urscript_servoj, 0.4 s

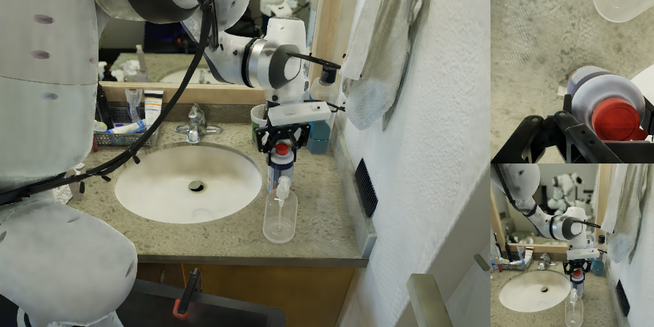R joints -13 25 -9 -114 -4 132 -46, 530 -233 115, -15 -6 -99, -44 90 1, 63. Camera -206 -287 714, 75 15 -64, 21 -98 1
servoj([-0.2236, 0.4285, -0.1619, -1.9889, -0.0717, 2.3001, -0.8060])
rq_move(73)

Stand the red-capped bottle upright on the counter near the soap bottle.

servoj([-0.2237, 0.4790, -0.1642, -1.9421, -0.0726, 2.2954, -0.8088])
rq_move(188)
